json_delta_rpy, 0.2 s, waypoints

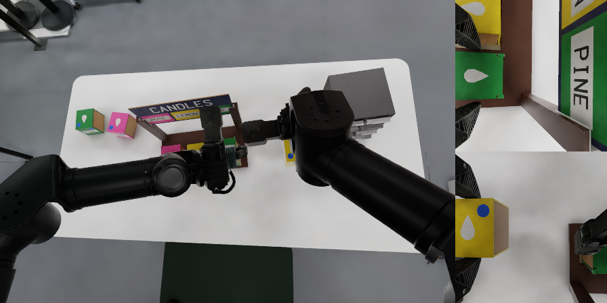R 491 -269 127, 0 0 -100, 99 12 0, 70. L 505 -69 70, 38 5 -93, 13 -99 0, 70. Camera 305 -201 861, 24 16 -96, 4 -99 -15

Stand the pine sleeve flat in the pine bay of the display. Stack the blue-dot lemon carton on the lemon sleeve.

{"right": {"position": {"x": -0.6, "y": -0.6, "z": -0.4}, "rotation": {"roll": 0.2, "pitch": 0.0, "yaw": 0.5}, "grip": 0.66}, "left": {"position": {"x": -11.9, "y": 4.3, "z": 27.2}, "rotation": {"roll": -0.1, "pitch": -0.1, "yaw": 0.2}, "grip": 0.83}}
